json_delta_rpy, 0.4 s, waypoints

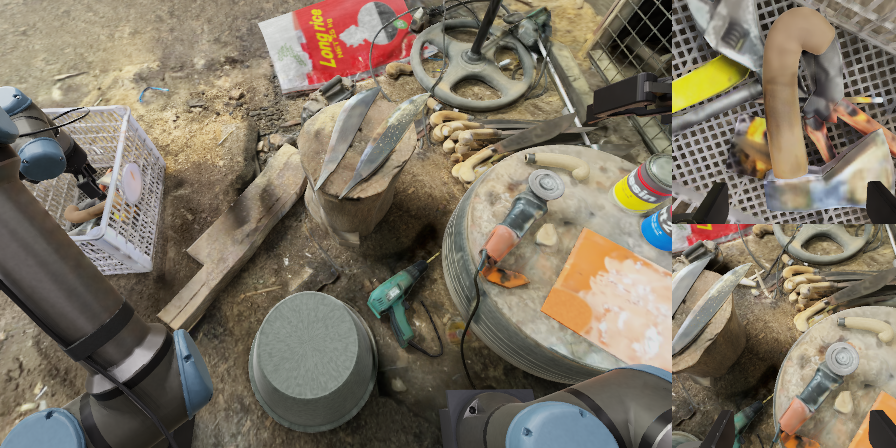R 370 -391 643, 48 0 -88, -2 -100 0, 87. L 596 593 126, 1 0 -100, 85 52 1, 88. Camera 62 -33 982, 44 -1 -90, -1 -100 1

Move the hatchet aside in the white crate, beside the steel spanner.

{"right": {"grip": 1.00}, "left": {"position": {"x": -0.3, "y": -0.6, "z": -14.9}, "rotation": {"roll": 0.0, "pitch": 0.5, "yaw": 2.0}}}
